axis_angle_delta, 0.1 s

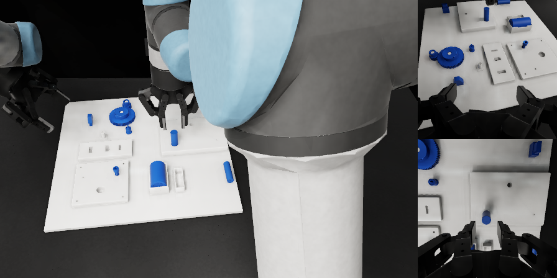R 553 34 93, 1 0 -100, 8 -100 0, 32. L 598 287 80, -14 -70 -71, -98 19 1, 85. Camera -119 4 697, 71 -5 -70, -6 -100 1

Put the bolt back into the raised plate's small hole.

right position: 0.1 0.2 0.9; rotation: 0.26 -0.96 0.03 0.6
left position: 0.1 -0.1 0.5; rotation: 0.00 -0.99 -0.17 0.5; gripper: 8.5
